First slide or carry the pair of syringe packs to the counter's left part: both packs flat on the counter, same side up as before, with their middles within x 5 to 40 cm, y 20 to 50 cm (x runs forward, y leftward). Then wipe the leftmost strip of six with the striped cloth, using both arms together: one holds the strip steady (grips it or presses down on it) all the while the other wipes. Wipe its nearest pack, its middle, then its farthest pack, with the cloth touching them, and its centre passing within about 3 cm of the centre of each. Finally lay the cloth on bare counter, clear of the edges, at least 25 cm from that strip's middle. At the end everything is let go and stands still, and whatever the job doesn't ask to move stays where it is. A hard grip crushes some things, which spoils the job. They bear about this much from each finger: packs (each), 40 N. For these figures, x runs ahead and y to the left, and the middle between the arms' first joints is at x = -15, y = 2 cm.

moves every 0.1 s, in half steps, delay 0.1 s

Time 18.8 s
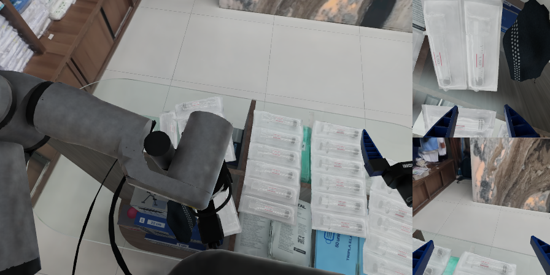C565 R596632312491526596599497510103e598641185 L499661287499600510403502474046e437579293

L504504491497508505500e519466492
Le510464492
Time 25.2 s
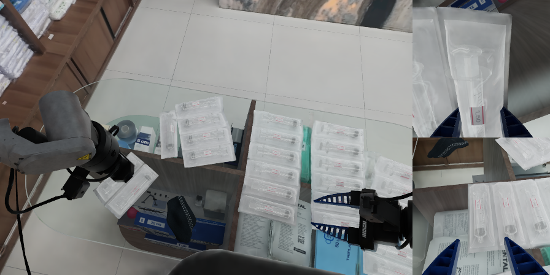C565 R562663275421557522527500596047e618617195 L447679306506600507424500565036e394580269

R503506495 L500512500
L500512500
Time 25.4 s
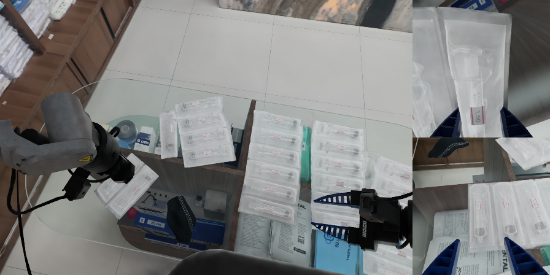C565 R563663275421558522526500596047e619614195 L447681306506600507424500565036e394580269

L500512500
L500508500
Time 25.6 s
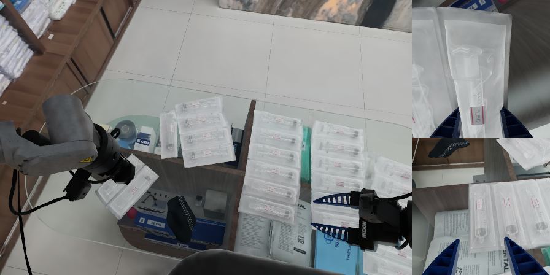C565 R563663275421557522527500596047e619614195 L447682306506600507424500565036e394581270

Re509476502 L502502500500500500514
Re506480501 L502500502500500500509
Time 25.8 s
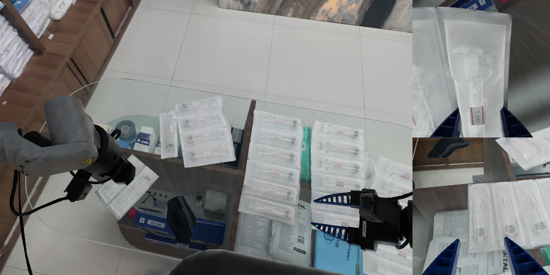C565 R563663275421557522527500596047e619613195 L447683305506600507424500565038e394581270

hold
hold
